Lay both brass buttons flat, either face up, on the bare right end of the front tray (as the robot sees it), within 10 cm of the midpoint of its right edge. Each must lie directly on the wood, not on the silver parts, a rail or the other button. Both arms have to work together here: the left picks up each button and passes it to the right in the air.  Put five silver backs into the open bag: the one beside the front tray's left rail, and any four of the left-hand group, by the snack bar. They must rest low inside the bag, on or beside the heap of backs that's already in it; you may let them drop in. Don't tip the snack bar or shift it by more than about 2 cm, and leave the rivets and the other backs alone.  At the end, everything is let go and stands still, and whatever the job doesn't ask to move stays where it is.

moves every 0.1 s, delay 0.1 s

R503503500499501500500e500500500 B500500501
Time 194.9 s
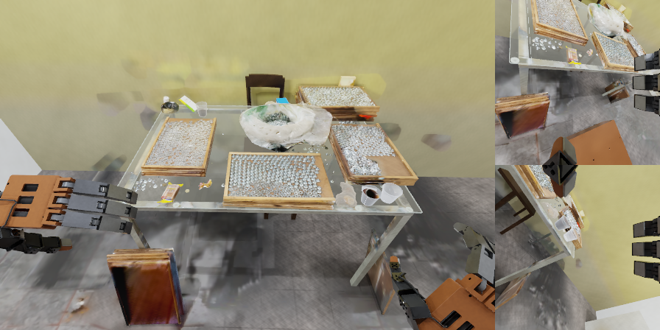C542 R608640314502561579400500502114e613637210 L392637340497595531574481564121e369617286 E500541

R512510500496504501500e501500501
R524520501491509502500e502500502
R535529500487513503500e503501504
R543537497483516504500e504501505
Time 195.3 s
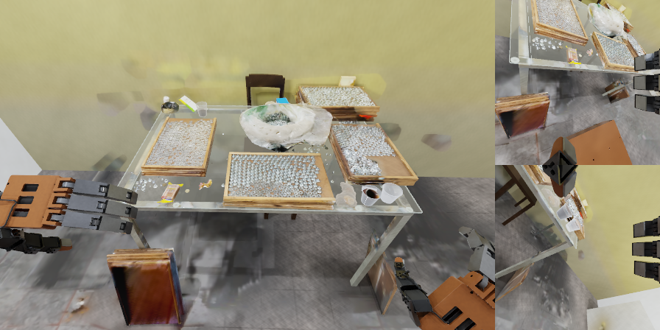C542 R617648315509570571401498514114e614637212 L392637340497595531574481564121e369617286 E500541

R547545492480518505500e505501507
R550551487477520506500e505501508
R549554481474521508500e506501509
R544556475473520510500e507500510
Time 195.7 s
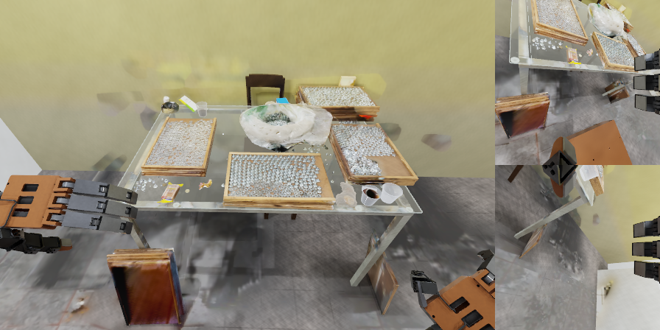C542 R638668309518590539410500543114e617637215 L392637340497595531574481564121e369617286 E500541

R536557470471519512500e507500510
R526554466470517513500e507500510
R517550464471515515500e507500510
R508546464471513516500e508499510
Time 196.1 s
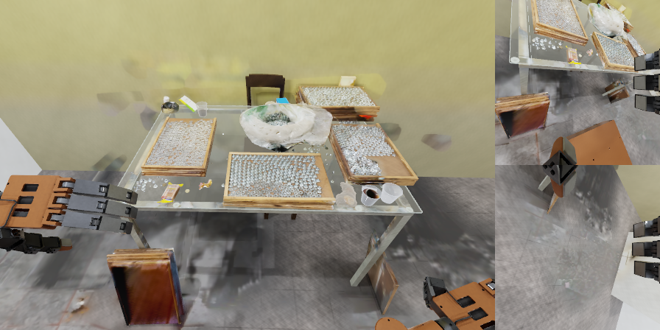C542 R649688297506600498422506562114e619637219 L392637340497595531574481564121e369617286 E500541

R499540466472510517500e508499510
R492533469474507518500e508499509
R487526472477505518500e507499508
R484519476479503518500e507499507
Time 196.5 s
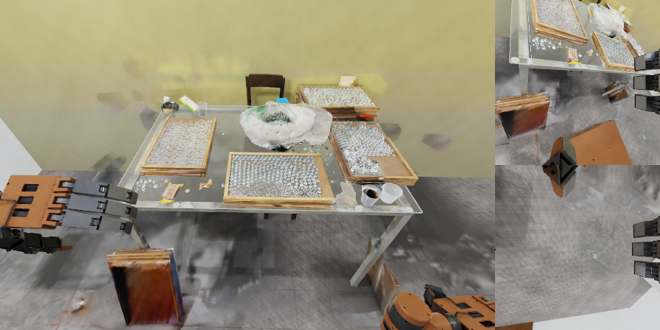C542 R647705283475587457428513568114e623636223 L392637340497595531574481564121e369617286 E500541

R483514481482501516500e506499507
R484510485485500514500e505499506
R486506488488499512500e504499505
R489503492492499509500e503499503
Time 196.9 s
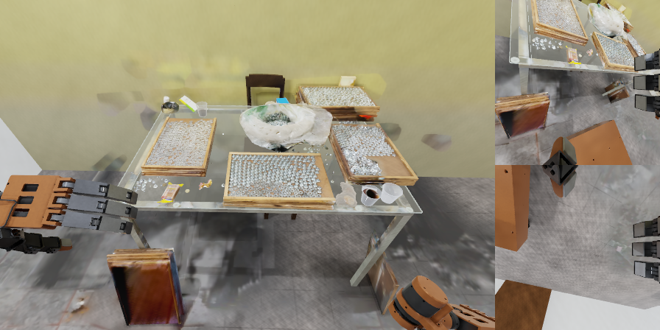C542 R641709277460569440425513565114e625636226 L392637340497595531574481564121e369617286 E500541

R494502494496500505500e501500501
R498502496e500500500
R499501497
R500501497
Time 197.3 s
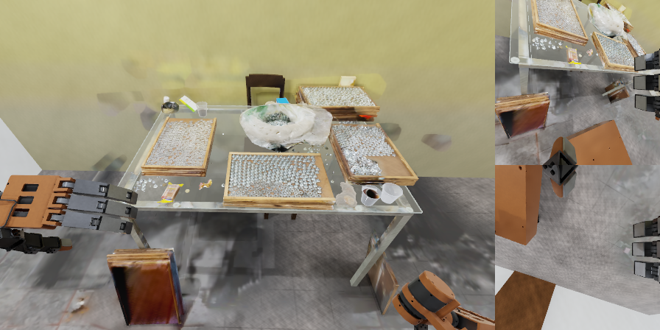C542 R639709276456564437424510564114e626636227 L392637340497595531574481564121e369617286 E500541

R500501497
R499501497
R500501498
hold
R499500499e500500501
R497500498498499502500e500500502
R494501497495499505500e501500503
R490501496494498507500e501500504
R488500496493498509500e503499504
R486499496491497512500e504499506
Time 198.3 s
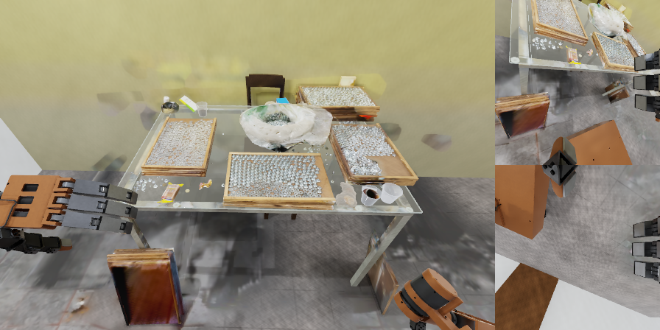C542 R635709274452553430421509561114e627636228 L392637340497595531574481564121e369617286 E500541

R483497497490495515500e505499506
R480494498491493516500e505498506
R479492499491492518500e506498507
R478489501491490520500e506498508
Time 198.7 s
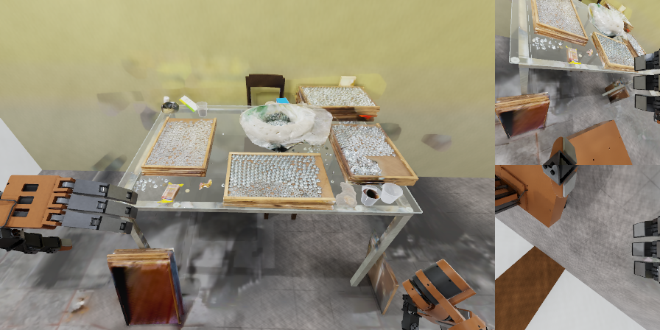C542 R627707273450530419415497552114e629635230 L392637340497595531574481564121e369617286 E500541

R478486504492488521500e506498509
R478483507493486522500e507497510
R479479510495485522500e507497511
R480476512497483523500e508496510
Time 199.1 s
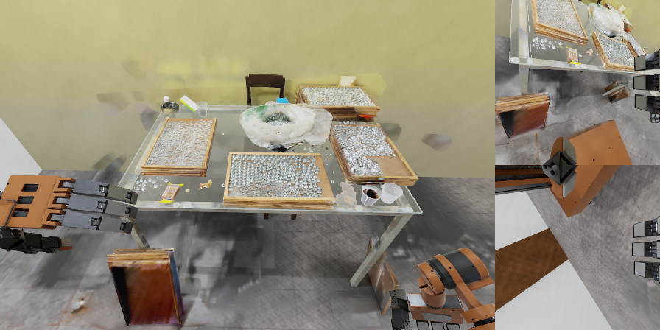C542 R619701274460508409410477537114e631634233 L392637340497595531574481564121e369617286 E500541

R482474515499481524500e508496510
R484473518502479524500e508496510
R485471520505478523500e508495509
R487470522507477522500e509495509
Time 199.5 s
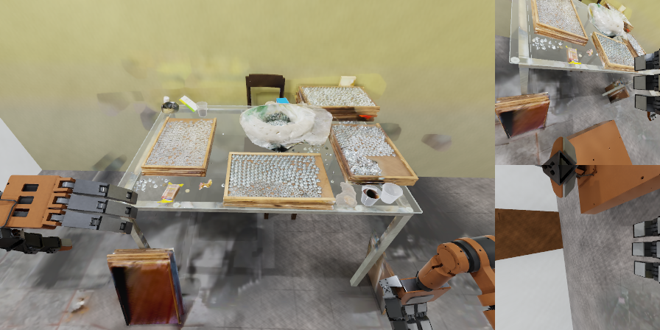C542 R613690281489500401416446510114e634632237 L392637340497595531574481564121e369617286 E500541

R489469524510477521500e509495509
R490468526513477521500e508495508
R492467527515477519500e508495508
R492467527516478517500e508494509
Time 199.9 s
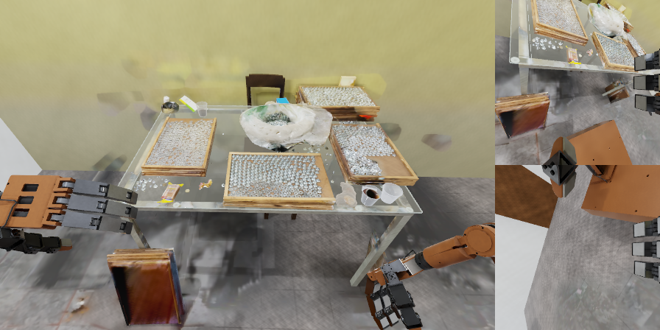C542 R609675293526522406443425467114e638630241 L392637340497595531574481564121e369617286 E500541

R492467528517478516500e508494509
R492466528519479515500e507494508
R492465527519481514500e507495507
R492464526519483512500e507495507
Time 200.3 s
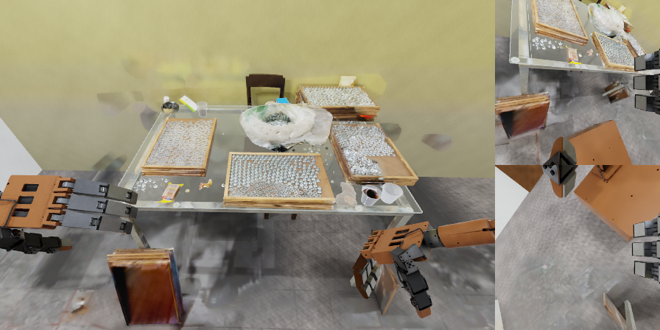C542 R606661304545553428475430433114e641627244 L392637340497595531574481564121e369617286 E500541

R493465524519485511500e506495506
R494466522519486510500e506495505
R494468519517488508500e505496504
R494471516515490507500e505496504
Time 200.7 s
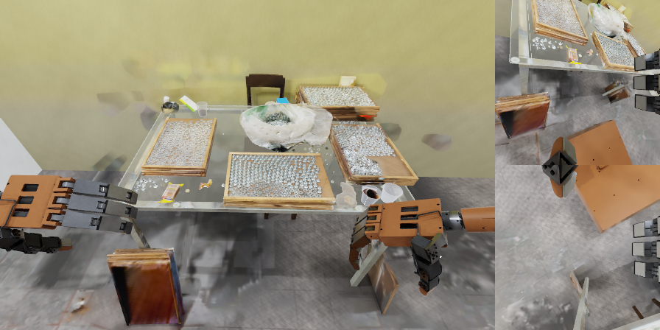C542 R604648313549574453497447415114e644625246 L392637340497595531574481564121e369617286 E500541

R495475513513491505500e504497503
R497480509511493504500e503498503
R498486506507496503500e502499501
R499491504504498502500e501499501
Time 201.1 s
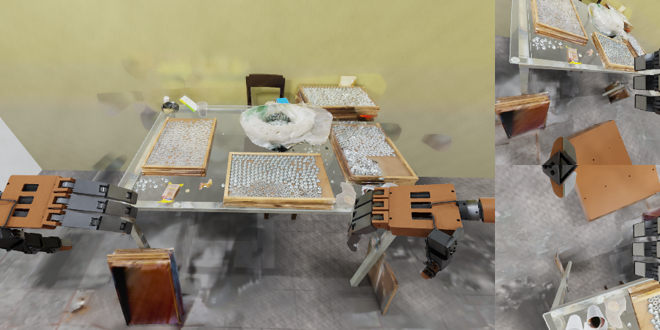C542 R602638318548584473511464407114e645624248 L392637340497595531574481564121e369617286 E500541

R499497501e501500500
hold
hold
hold
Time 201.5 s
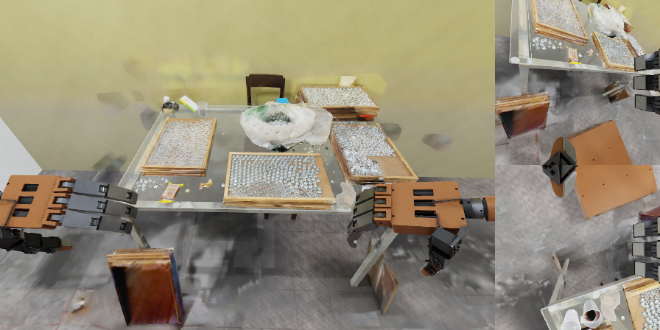C542 R602637319547585476512467406114e645624249 L392637340497595531574481564121e369617286 E500541

hold
B504503506
B508507512
B511510516
B514513519
B515514521
B515514522
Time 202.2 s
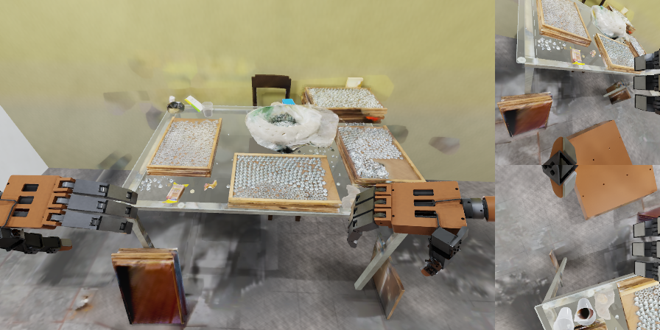C542 R598641323548585477515467407114e643628253 L388641338496595531572481566121e366621284 E500541

B515514522
B515514522
B515514522
B515514523
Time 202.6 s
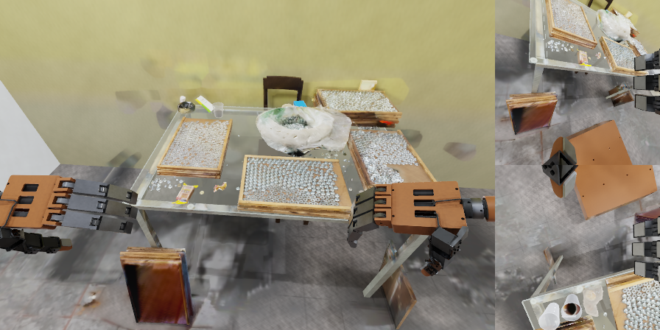C541 R597633323548585477514467407114e642620253 L387633340497595531573481566121e365613286 E500541

B515514523
B515514523
B515514523
B515514523
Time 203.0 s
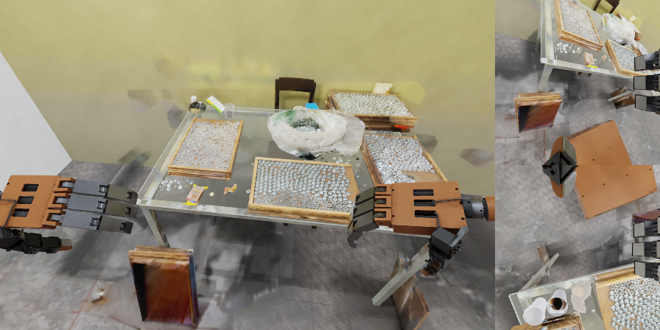C542 R598638325548585478515467407114e644626256 L387638338496595531572481567121e367618284 E500541

B515514522
B515514522
B515514522
B515514522
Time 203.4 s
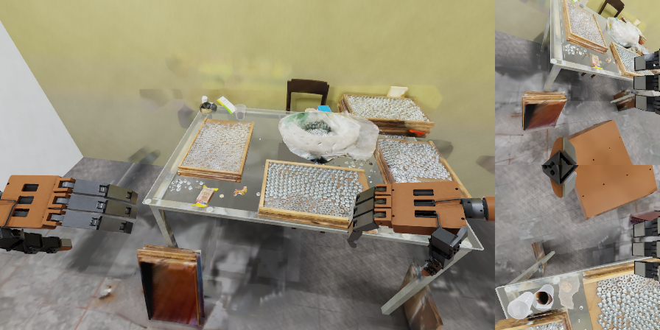C542 R598639324548585477514467407114e643626254 L387639339497595531572481566121e366619285 E500541

B515514523
B515514523
B515514523
B515514523
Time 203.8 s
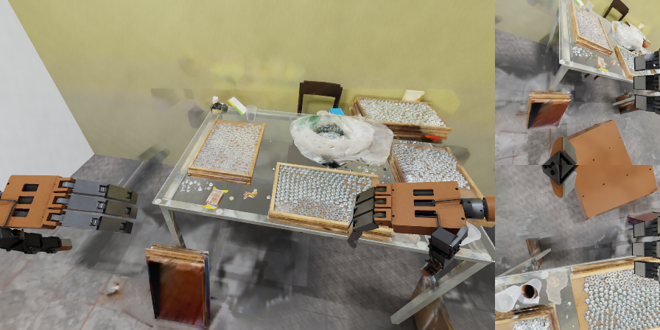C543 R597641322548585477514467407114e642628252 L387641338497595531573481566121e365621284 E500541

B515514523
B515514522
B515514522
B515514522
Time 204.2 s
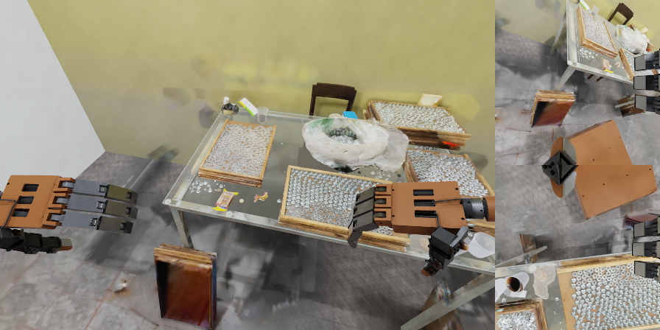C542 R597635325548585478515467407114e643622256 L387635339496595531572481567121e366615284 E500541

B515513522
B515513523
B515513523
B515514523
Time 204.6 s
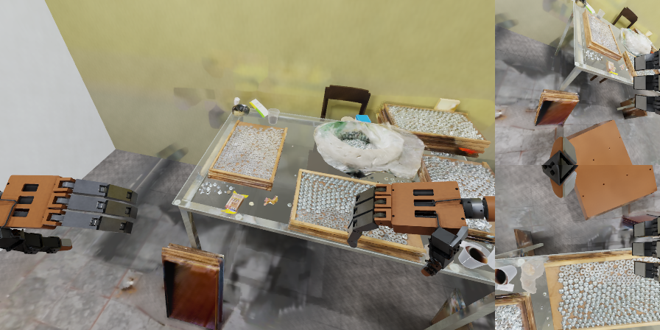C542 R597640325548585478515467407114e643627255 L387640338496595531572481567121e366620284 E500541

B515514523
B515514523
B516514522
B516514522
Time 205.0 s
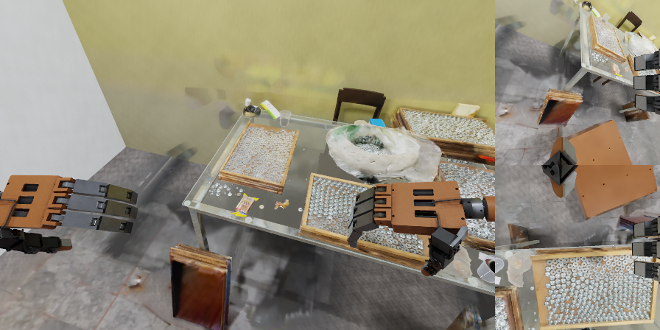C542 R600637329548585478516467407114e647624259 L390637340496595531571481568121e369617286 E500541

B516514522
B515514522
B515514523
B515513523
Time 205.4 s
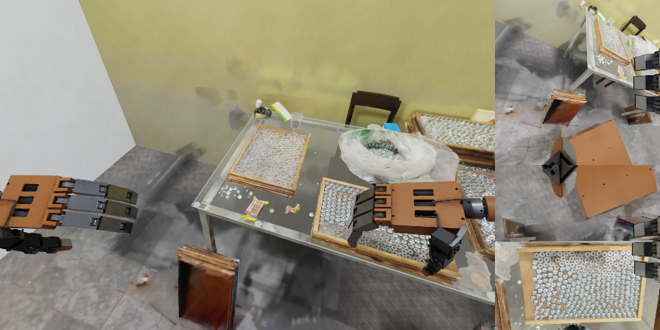C541 R602637324548585477515467407114e647624254 L391637339496595531572481566121e370617285 E500541

B515513523
B515513523
B515514523
B516514522
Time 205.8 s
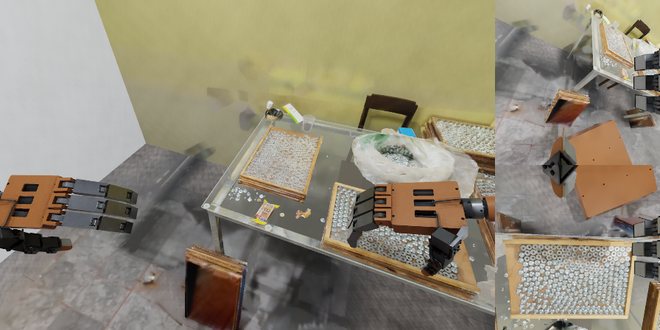C542 R598639326549585479518467407114e645626258 L387639335495595531570481569121e368619280 E500541

B516514523
B516514522
B516514522
B515513523
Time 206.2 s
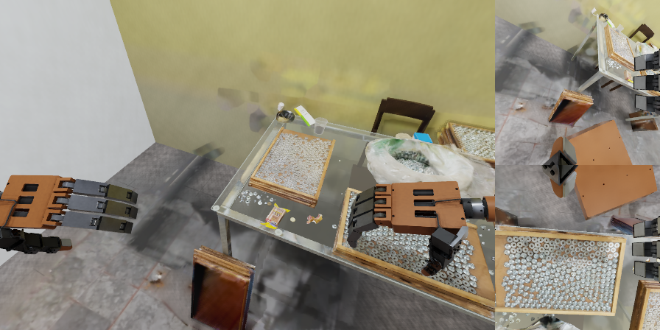C542 R598639326548585478516467407114e644626257 L387639337496595531571481568121e367619283 E500541

B515513523
B515513523
B515513523
B512510517
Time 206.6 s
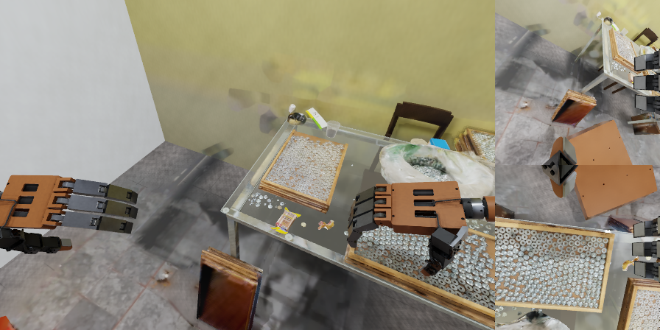C542 R598635323548585477515467407114e644622253 L388635338496595531572481567121e367615283 E500541

B508507511
B505504507
hold
hold
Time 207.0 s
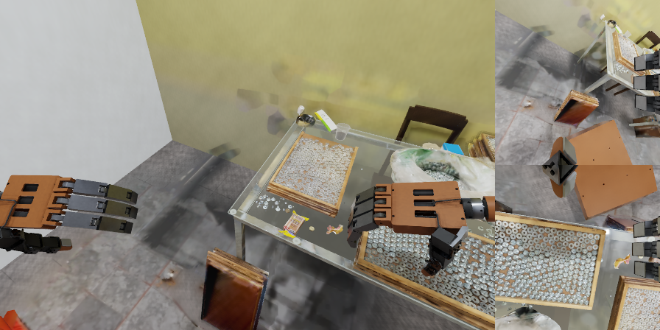C542 R599639321548585477514467407114e644626251 L389639338497595531573481566121e367619284 E500541

hold
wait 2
R503501505e499500504
R510504517e498499511
R519508531501502500500e496497519
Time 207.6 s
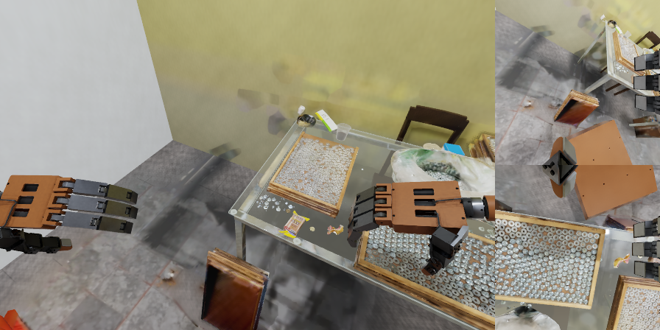C542 R600639323548585477514467407114e644626253 L389639338497595531573481566121e367619284 E500541

R525512540e494496525
R527514544e493494532
R525515542e492491534
R520515538e492490532
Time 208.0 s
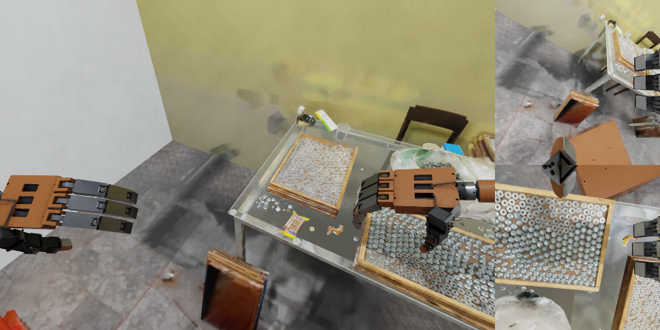C542 R611645340547585478512469406114e641624263 L389639338497595531573481566121e367619284 E500541

R515514531499499500500e493490528
R510511522499498500500e495490523
R505506512e497494514
R501502505e499497506
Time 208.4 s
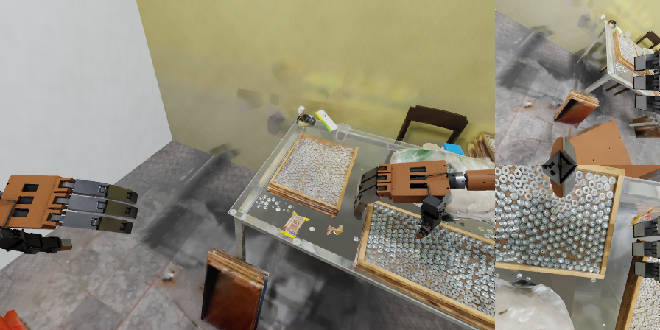C542 R617650352548585478513468406114e639620273 L389639338497595531573481566121e367619284 E500541

hold
hold
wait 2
R504515500e500502498
R510542499e499506492
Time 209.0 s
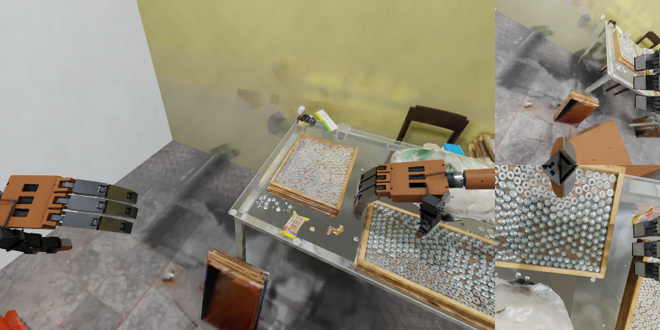C542 R617651353548585478514468406114e638620274 L389639338497595531573481566121e367619284 E500541

R511549496e499507490
R506526496e499503495
R501505498
hold
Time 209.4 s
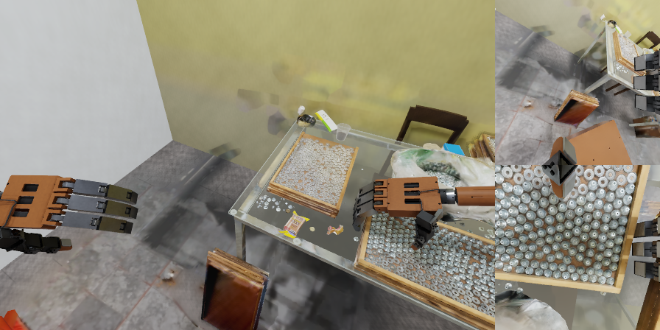C542 R621665351548584477514466407114e638622271 L389639338497595531573481566121e367619284 E500541

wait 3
R500501500
R501502500
R501503501499499501500
R501503501
R500502500
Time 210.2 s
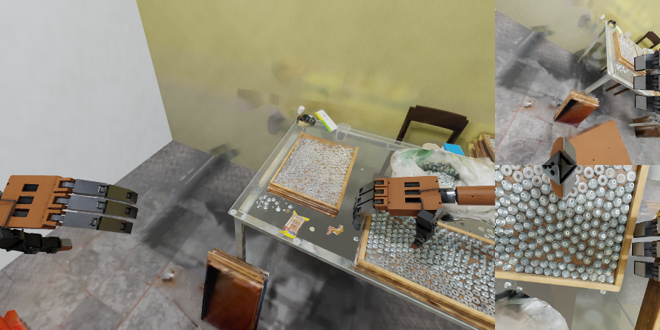C542 R621665352547585477515467407114e638622272 L389639338497595531573481566121e367619284 E500541

hold
R500502500
R501503500
R500503500
R500502500
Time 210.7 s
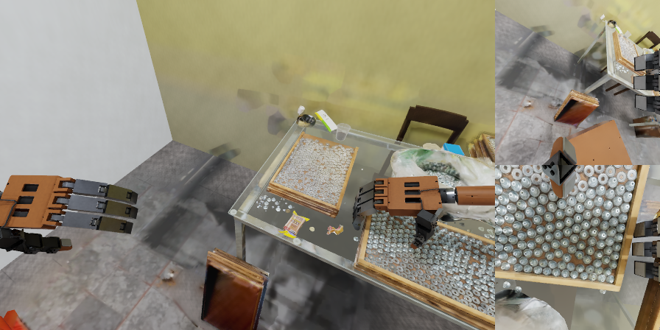C542 R621666352547585478515467407114e638622272 L389639338497595531573481566121e367619284 E500541

R500502500
R500503500
R500503500
R500503500
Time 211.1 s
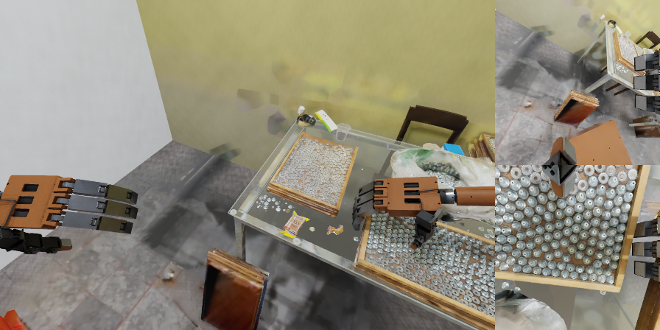C542 R621667352547585478515467407114e638622272 L389639338497595531573481566121e367619284 E500541

R500503500
R500503500
R500503500
R500502500
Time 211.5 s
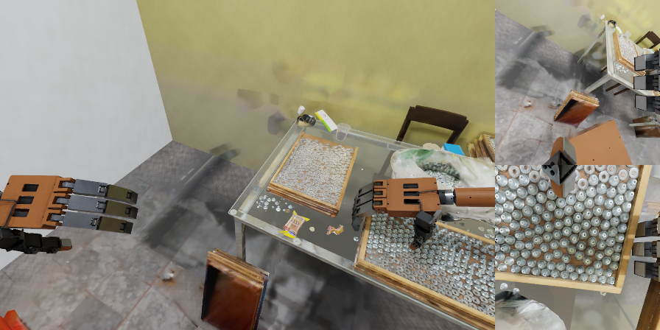C542 R621668352547585478515467407114e638622272 L389639338497595531573481566121e367619284 E500541

R500502500
R500503500
R501503500
R500500500
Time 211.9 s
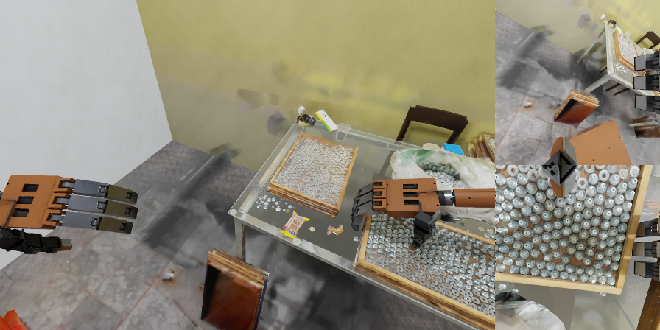C542 R621668352547585478515467407114e638622272 L389639338497595531573481566121e367619284 E500541

R500500500
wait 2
R502501494 L500500500500500500493
R503501488 L500500500500500500493
R501502490
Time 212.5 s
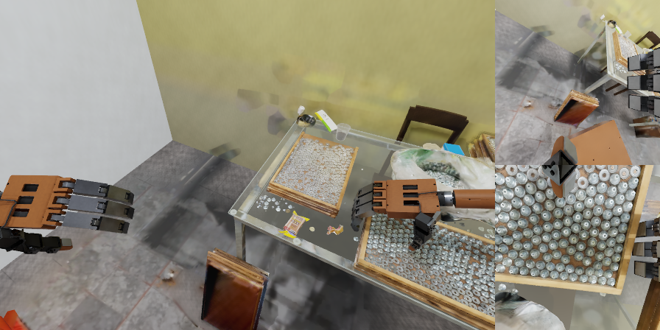C542 R621668351547585479515468406114e638623271 L389639338497595531573481566114e367619283 E500541

R499501492 Le488500491
R497501492 Le485500489
R495501490
R494500489
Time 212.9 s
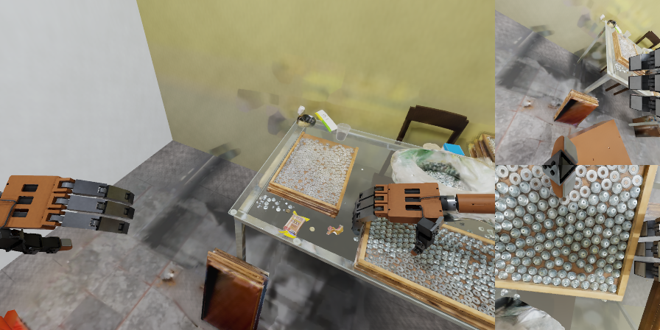C542 R620669348547585479515468407114e638624267 L389639337497595531573481566114e364619281 E500541

R493501488
R493501488 Le486499490
R496501492 Le485498490
R496501492
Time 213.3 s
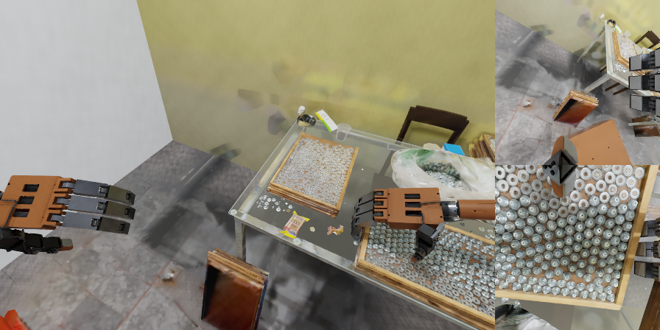C542 R618669343548585479515468407114e638627261 L389639337497595530573481566115e362619280 E500541

R494500489
R493501486
R496501491
R496501491 Le489498493
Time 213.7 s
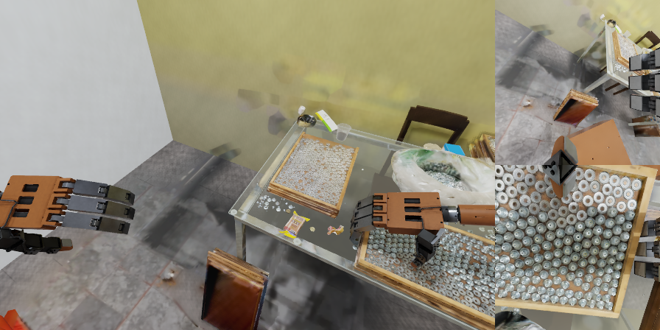C542 R616669339548585478515468407114e638628257 L389639337497595530573481566115e361619279 E500541

R494500489 Le488497492
R493501487
R495502491
R495501491
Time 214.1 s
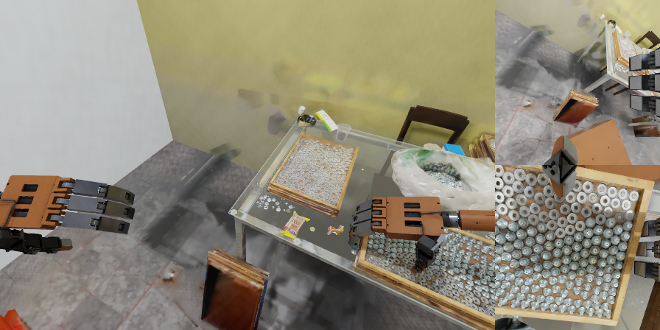C542 R614669335548585478515468407114e637630253 L389639337497595531573481566115e358618277 E500541

R494500489
R494501487
R496501491 Le491497495
R495501491 Le491497494
